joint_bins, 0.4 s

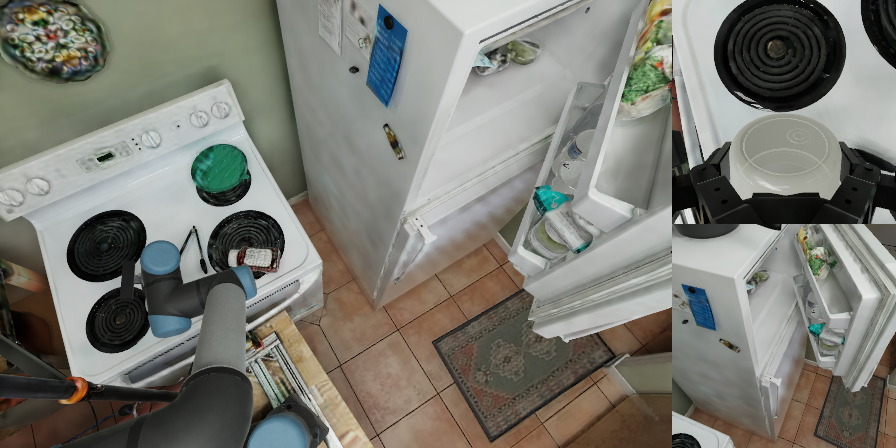R joints -118 -83 129 -139 -65 -80, -4 497 98, -35 24 -91, 60 80 -2, 76. Camera 158 -15 1074, 31 28 -91, 68 -74 0

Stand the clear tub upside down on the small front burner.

118 161 142 85 210 108 109
